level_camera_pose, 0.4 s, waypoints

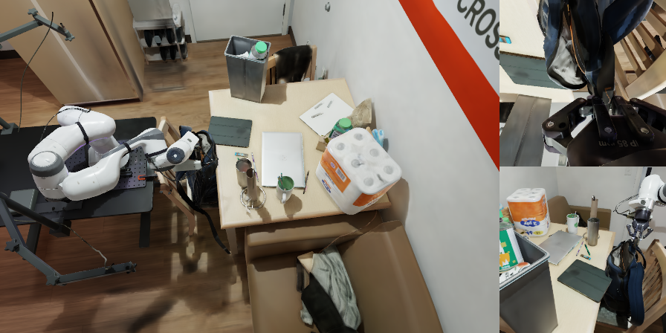R -305 1334 819, -4 77 63, -100 2 -8, 16. Camera 1504, 0 89 46, 100 -1 0
R424833455496577563400502492016

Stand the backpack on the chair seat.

R424838458497580559400500495000
